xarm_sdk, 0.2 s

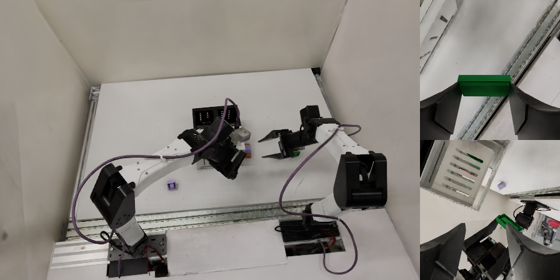R 272 -178 142, 19 71 -68, -91 -13 -39, 53. L 200 -36 151, 12 -54 -83, -80 -55 25, 63. Camera -184 49 966, 53 -3 -85, -10 -100 -2
right.set_servo_cartesian([271.9, -178.1, 142.0, -149.9, 38.3, -62.3])
right.set_gripper_position(525)
left.set_servo_cartesian([199.7, -35.7, 150.9, 163.5, -29.6, -46.8])
left.set_gripper_position(618)

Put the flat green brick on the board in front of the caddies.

right.set_servo_cartesian([289.1, -184.8, 118.9, -164.1, 29.5, -76.2])
right.set_gripper_position(590)
left.set_servo_cartesian([190.7, -20.0, 134.0, 171.9, -20.5, -63.5])
left.set_gripper_position(515)
